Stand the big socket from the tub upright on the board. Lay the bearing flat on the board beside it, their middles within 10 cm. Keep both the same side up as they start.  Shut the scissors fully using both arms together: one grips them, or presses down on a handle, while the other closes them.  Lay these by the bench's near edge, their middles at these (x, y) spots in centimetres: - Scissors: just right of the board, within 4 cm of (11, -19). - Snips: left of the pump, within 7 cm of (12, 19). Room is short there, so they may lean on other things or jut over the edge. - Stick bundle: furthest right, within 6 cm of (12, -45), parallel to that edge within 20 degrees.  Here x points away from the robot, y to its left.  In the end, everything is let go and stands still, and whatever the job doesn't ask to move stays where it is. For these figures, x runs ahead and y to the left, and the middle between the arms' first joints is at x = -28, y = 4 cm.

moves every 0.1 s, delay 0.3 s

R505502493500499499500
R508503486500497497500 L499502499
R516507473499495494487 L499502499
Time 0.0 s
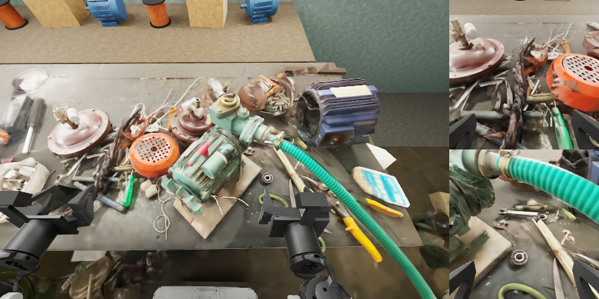C560 R533604283501536593600501498089e524594123 L409603286501534594600501499089e412594127

R522509464499494492487 L499502499
R528512455499493490482
R530514450498492489489
R531515447498491488484
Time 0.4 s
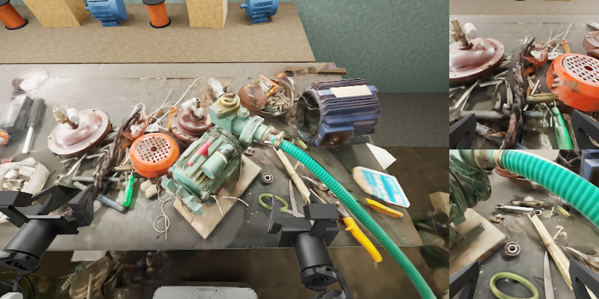C560 R538605277500536593600497501079e528591118 L409603286501534594600501499089e412594127

R533515446498490488489e529456455
R537517449498489487486e524459461
R541518452498490487492e519463468
R546522464497491488492
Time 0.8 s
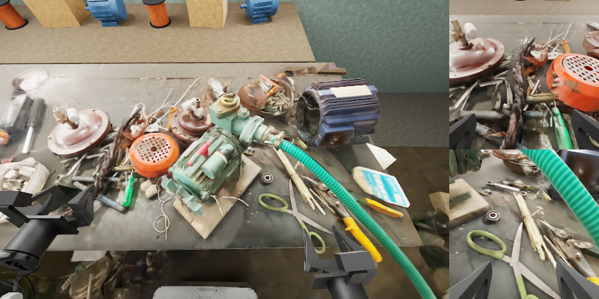C560 R552609257496537593597481512053e541577100 L409603286501534594600501499089e412594127

R546522475497490488500
R546518489499490488500e512502506
R545516496499492489500e502513512
R535514501500495493500
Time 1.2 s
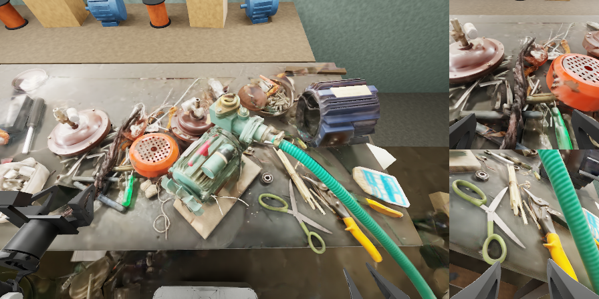C560 R571616242490541591591466525040e549567092 L409603286501534594600501499089e412594127

R524513501499494495500
R519508501499495495500e493515512
R515504501500497496500e482519512
R503503503
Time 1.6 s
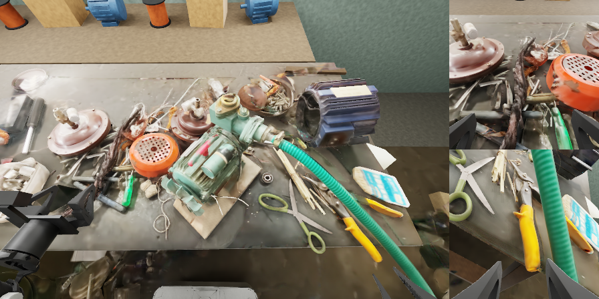C560 R586622241487543589583456533040e552570095 L409603286501534594600501499089e412594127

R494505501
R497502499
R498501499
R498501499
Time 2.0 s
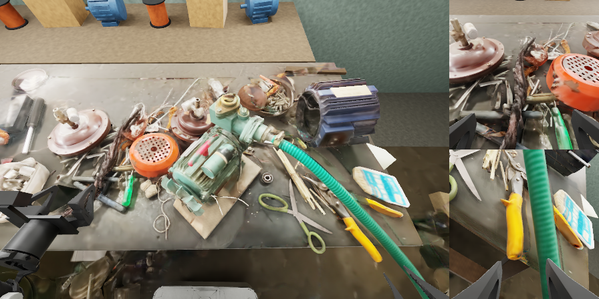C560 R591622241487543589581453534040e550573098 L409603286501534594600501499089e412594127

R498501499
R498501499
R498501499
hold
hold
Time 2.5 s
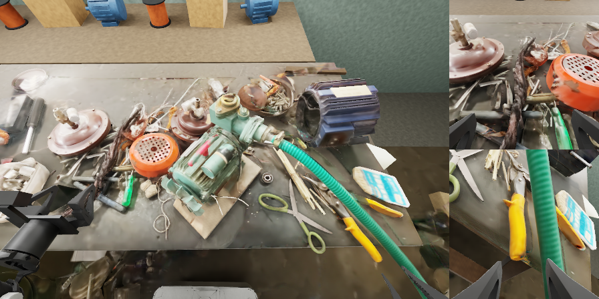C560 R591623241487543589581453535040e550573098 L409603286501534594600501499089e412594127

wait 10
R498506505
R496512510500499500500
R495515514500498500494e488520519
R496512518501498500494e484524522
R497509518
R497510515
R498508511
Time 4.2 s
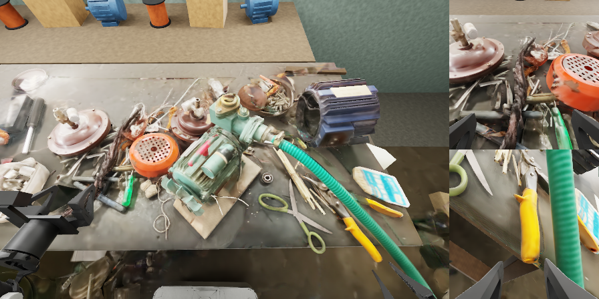C560 R589628245484544588579452538034e549577102 L409603286501534594600501499089e412594127

R499506511e490512513
R500502508500501500465e490510510
R499500505501501501465
R500499501501501500481
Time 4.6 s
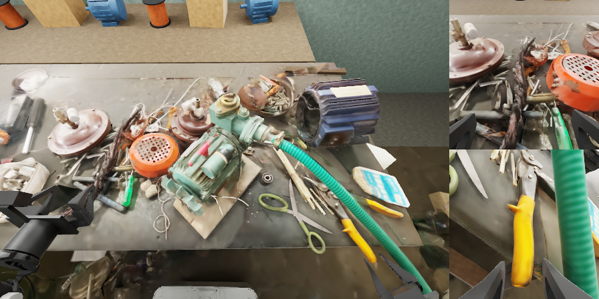C560 R588632249484544588579452539034e546582107 L409603286501534594600501499089e412594127

R500502499
R501502499
hold
hold
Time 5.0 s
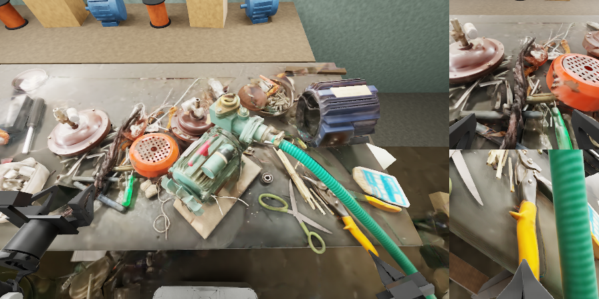C560 R587631251484543589579452538000e545584110 L409603286501534594600501499089e412594127

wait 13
R500500500500502497516
R501499500499504494516
R500500499499507490528
R498502498499508488517e471504498
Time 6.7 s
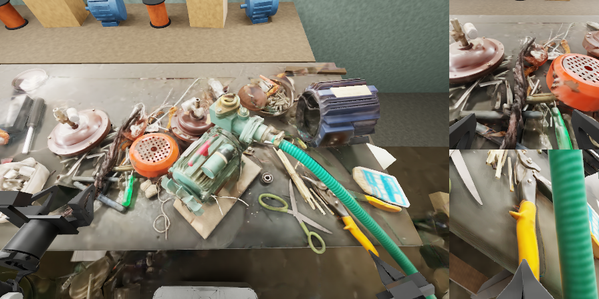C560 R588631251486543589579450536003e543584109 L409603286501534594600501499089e412594127

R496506498498509487510e467506500
R496505503500509487500
R499500508502508486500
R502501509501508486500
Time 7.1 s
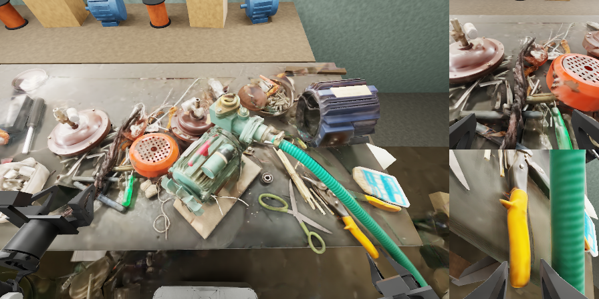C560 R590634249505548588572438530031e536585109 L409603286501534594600501499089e412594127

R502500508502505493500
R499500508
R499499506
R498498504
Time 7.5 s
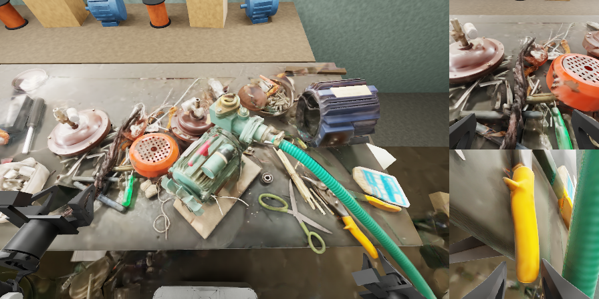C560 R591636251523546586563425523032e529586110 L409603286501534594600501499089e412594127

R498496503
R498496503
R498496503
R499497502
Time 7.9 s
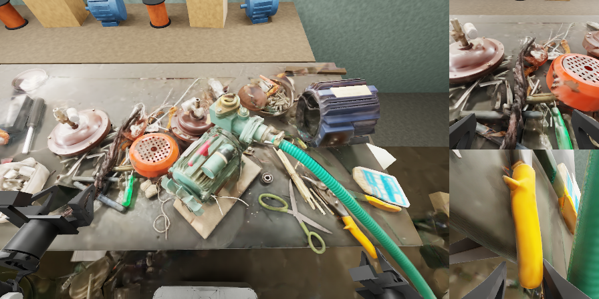C560 R592637251524545586563425521032e528587111 L409603286501534594600501499089e412594127

R500498501
R500498501
hold
hold
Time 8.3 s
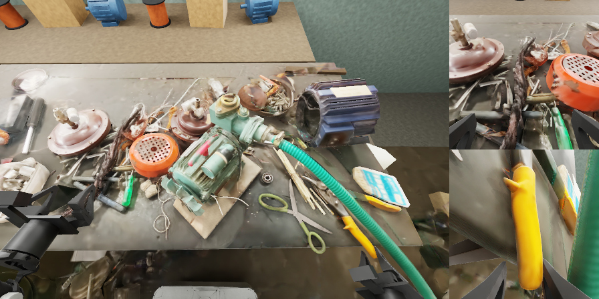C560 R591636252523545586563426522032e528587111 L409603286501534594600501499089e412594127

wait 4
R499497503
R499495506
R500495506500500499468
R500498503500500499468
R499501500499500500478
R499501500499500500478
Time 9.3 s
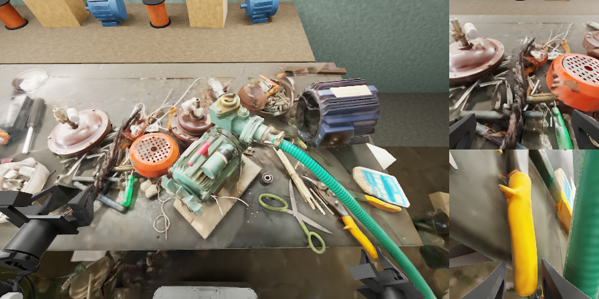C560 R591635253523544587563425521023e528588112 L409603286501534594600501499089e412594127

R500500500500500500478
hold
hold
hold
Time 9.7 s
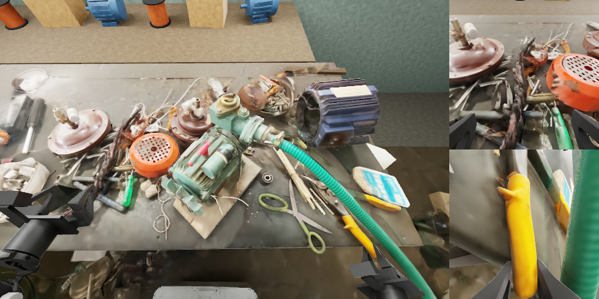C560 R591635253523544587563425521023e528588112 L409603286501534594600501499089e412594127

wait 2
R499496497499501499490
R498493494498503499490
R495491490498507499490
R494492487500511499490
R492494485502513500490e477493489
R490496484502514500490e479491488
R491495484501514499490
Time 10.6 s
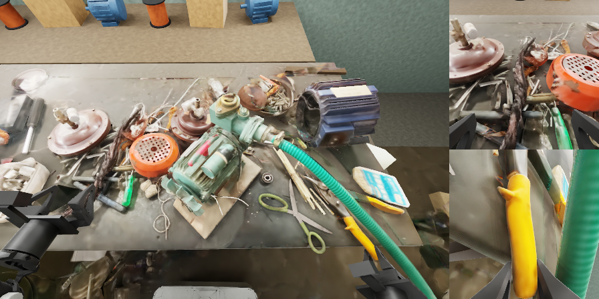C560 R590633250531547583564425519023e524587110 L409603286501534594600501499089e412594127

R494494484501514499490
R493497488502512500490e486494493
R493499491502510500490e499494491
R498501496502504499490
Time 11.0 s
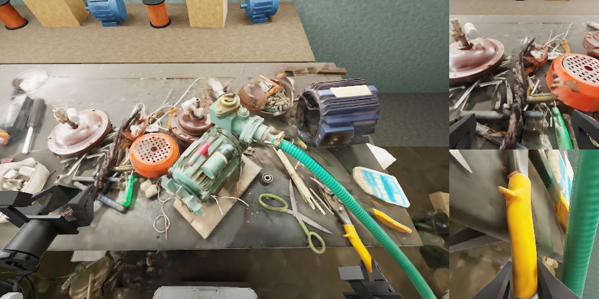C560 R586633244546548575567426506023e516584107 L409603286501534594600501499089e412594127

R503504497503502499490
R503504499502501499516e510498496
R502502499501500500516e511498497
R502499500500499500514
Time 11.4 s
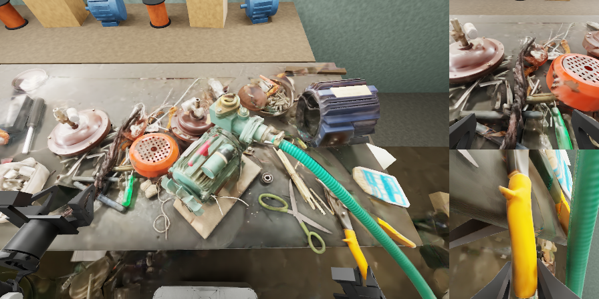C560 R583635242552545572566425499023e513583106 L409603286501534594600501499089e412594127

R502499499
R500501498
R500500498
hold
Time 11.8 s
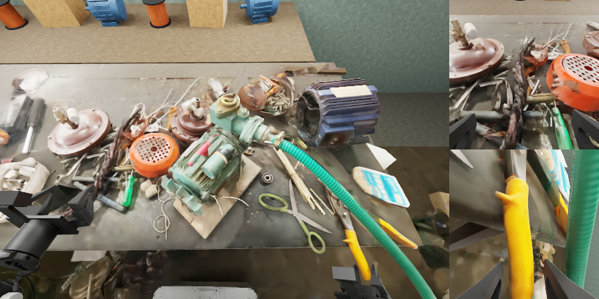C560 R584634243552544573566425498037e516583105 L409603286501534594600501499089e412594127

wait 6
R500500502501499504500
R500500503501498508500
R501499504502498511500
R500498506502497512500e522499497
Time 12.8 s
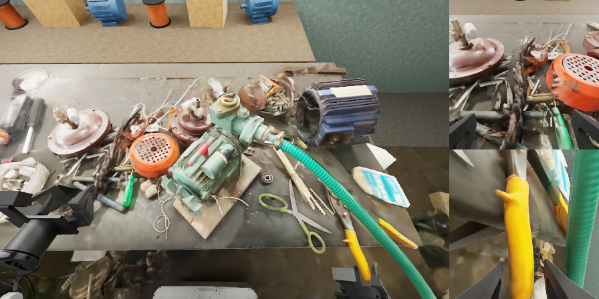C560 R583635242551545573568426499037e516583105 L409603286501534594600501499089e412594127

R500497507502497512500e526499497
R503496507501496511500
R503498505501497511500
R500499506502497512500
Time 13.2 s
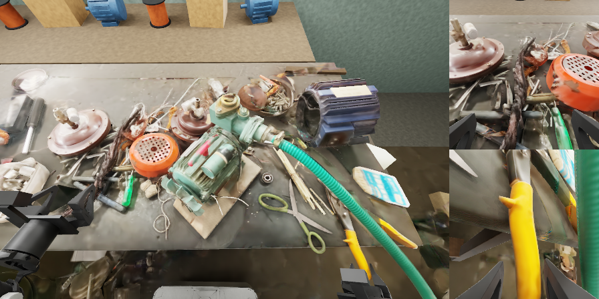C560 R582635244541551576579438499037e519583105 L409603286501534594600501499089e412594127

R500498506502497512500
R500497508502496512500
R502497509502496512500
R501498510502497513500
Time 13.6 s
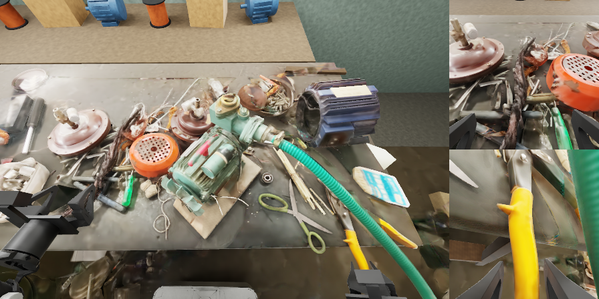C560 R582635245528556578588453502037e524583105 L409603286501534594600501499089e412594127

R501498511503497513500
R501498512503497514500
R501499512502496513500
R502498513502497512500
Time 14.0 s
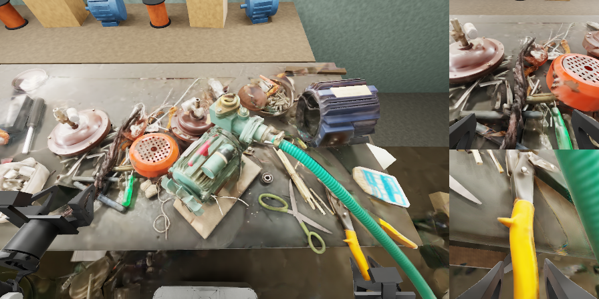C560 R582634248511557581596473506037e529585107 L409603286501534594600501499089e412594127

R502499514501498508500
R502502514500499504500
R501501509500500502463
R501500504501500501463
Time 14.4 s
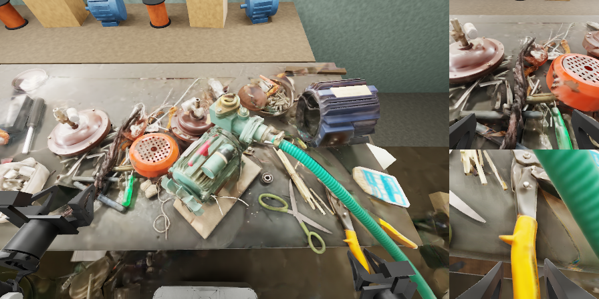C560 R582634252498555583599489510037e532587111 L409603286501534594600501499089e412594127

R501499502501500500475
R501499502500500500475
R501500501500500500475
hold
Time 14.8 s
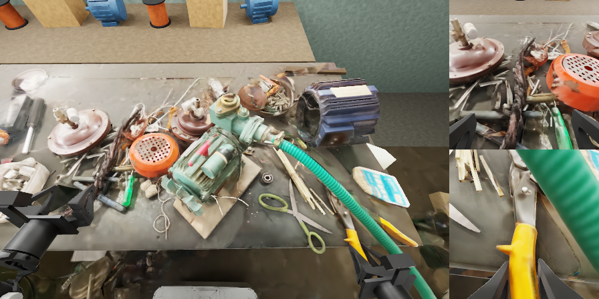C560 R582634254497555583599491510026e534588114 L409603286501534594600501499089e412594127

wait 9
R500495500503500500490 L492501499498499500500
R500491500507500501490 L485502497496498499500
R496486501510498502490 L471504495493497499494
R493481502511497502490 L464504493491496499494
R482479504509492501490 L454505491488495499489
R472479507506487501490 L451504491487495498493
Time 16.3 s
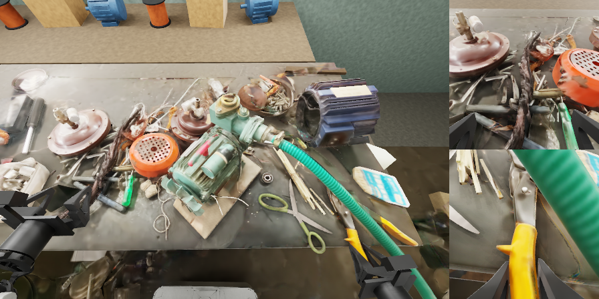C560 R582634254495551586599492510026e534588113 L403606284499540592600500501087e410594127

R463480508504483501490 L448504492487494498490
R460480508504482500490 L449505492487494498493
R457481506504481500490 L450506492487495498490e468502516
R453484503503479500490 L448507492486495498493e414481502
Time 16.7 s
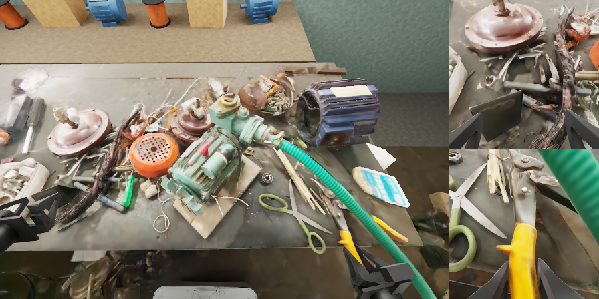C560 R572630254480546586597494525026e535586111 L382608280492557582599499510073e404595131

R452486497503478500490e515497500 L449505492487495499491
R452485493503479500490e513496499 L447507490485495499495e382454496
R454486488503480499490 L444509487484495499494e381446497
R455487484503481499490 L441510486482494499500e387443501
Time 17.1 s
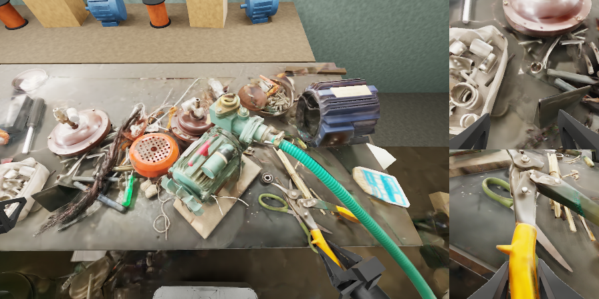C560 R553628254456545578586495551026e542584110 L365609279489567573598498517060e390594135

R457488479503480498490 L447509487484495499500e401446503
R459488478503480498490 L453506489486496500500e415450505
R457489475502480498490 L463504492489497500500e429454504
R456488475502480498490e511493496 L473502494492498501500e442460504
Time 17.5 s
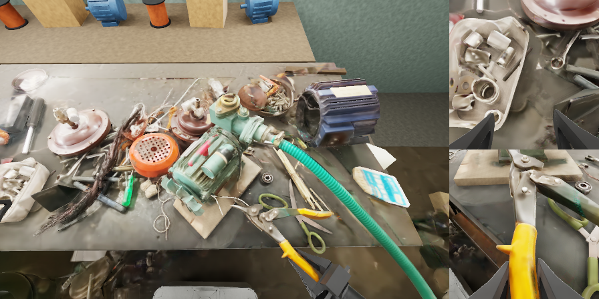C560 R536626248439545565571495570026e547582108 L358611277489573567598497520055e372587134

R453488475503481499490e506496497 L484501497495499501500e455466503
R450488477503482499490 L491501498497500501500e467472502
R445489479503485499490 L497500499
R444489480503486499490 L500502498
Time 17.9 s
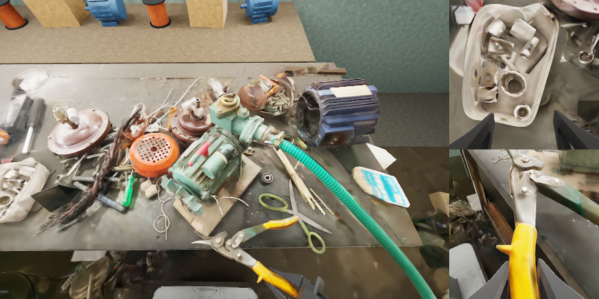C560 R517625236424548544546493588026e553579106 L348612275487580559597498524055e352575135

R442489485504489499490 L502502498e481480500
R439489489504490500490 Le474474502
R437488496505493500490 Le473473503
R436488501505495500490 L498499501
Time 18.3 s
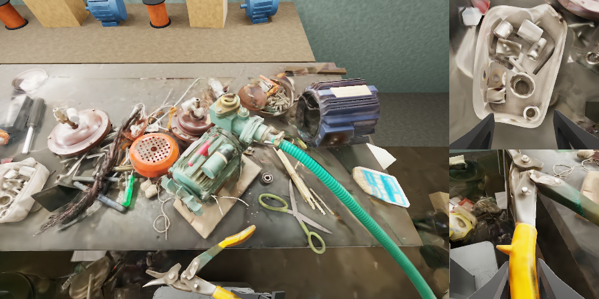C560 R494625227419551528528491596026e552579106 L347612275487580559597498524055e344568136

R436488512505495501490e481522524
R437488520506495501490e479527533 Le479477504
R446491537507497500490 Le476472505
R453492546507499501490 L498500499
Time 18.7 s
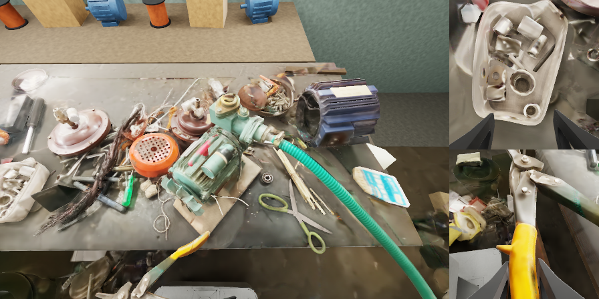C560 R471625224418553522519489598026e547583110 L347613275486581558597500523055e339562136

R470491535505499501490
R475492535505500501490
R472495538506500501490 Le487484504
R472501538505500501490 Le486483504
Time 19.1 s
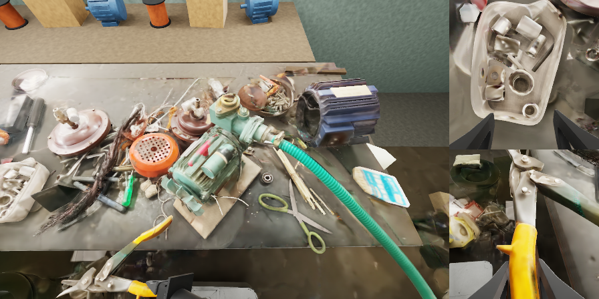C560 R451625237418553521514482597026e538593125 L347613275487581557597500523055e334556138

R476495538506500502490
R484493528506500503490
R489498520506500503490
R493501512506500503490
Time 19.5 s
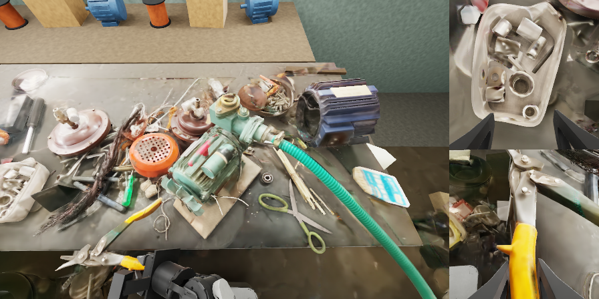C560 R443628249419553523513478597026e531598135 L347612275486580558597500523055e331554139

R495503509505500503490
R497501508505500503490 Le495493502
R498499509506500504490e503501506 Le495493502
R497494508504500503520e503501505
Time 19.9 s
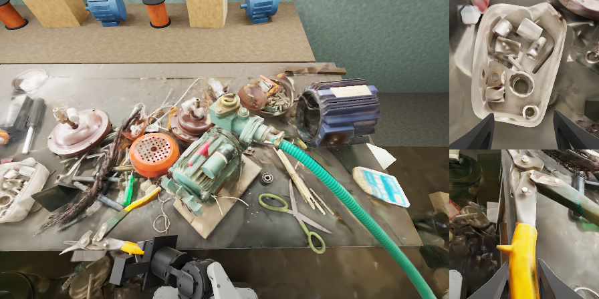C560 R441632253418552526514474596026e529600140 L347612275487580558597499523055e331554139

R498493506503500502520
R498493503502499501517
R499497501
R500498500
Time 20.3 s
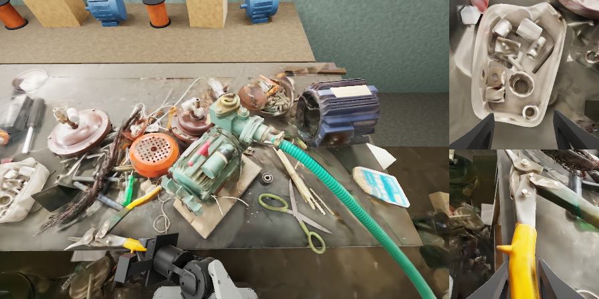C560 R440632256417547529515469594042e530600141 L347612275487580558597500523055e330552139

R500498501
hold
hold
hold
